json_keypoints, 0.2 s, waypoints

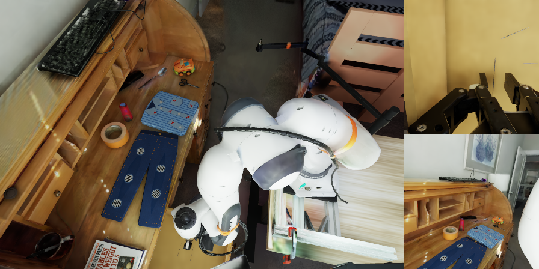R 394 295 10, -2 -3 -100, 1 100 -3, 29. Camera 315 458 1109, 11 -52 -85, -98 -20 0
{"arm": {"points": [395.9, 298.5, 130.0, 393.4, 271.2, 10.7, 394.0, 319.8, 9.4]}}

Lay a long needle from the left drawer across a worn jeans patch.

{"arm": {"points": [399.9, 301.1, 108.8, 399.4, 276.4, -11.1, 400.1, 325.2, -11.2]}}
